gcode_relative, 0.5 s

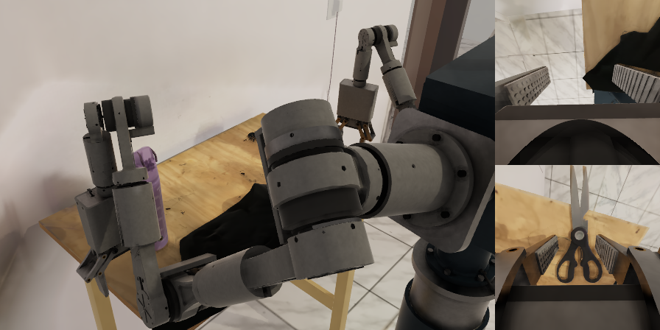R 404 -336 39, 1 1 -100, -97 -26 -1, 55. L 371 430 110, -2 0 -100, -3 -100 0, 81. Camera -205 710 750, 58 -60 -55, -72 -70 0

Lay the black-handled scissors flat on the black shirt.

T1 G91 G1 X0.3 Y-1.5 Z-18.2 A0.2 B0.2 C0.3 S47.8
